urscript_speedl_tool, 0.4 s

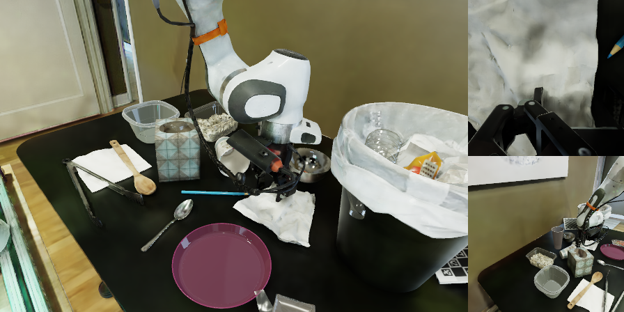R 111 480 563, 0 100 0, -60 0 80, 67. Camera 492, 2 55 83, 100 -4 0

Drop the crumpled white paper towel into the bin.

speedl(in_tool([-0.001, -0.002, -0.002, 0.00, 0.00, 0.01]), a=5)
rq_move(192)
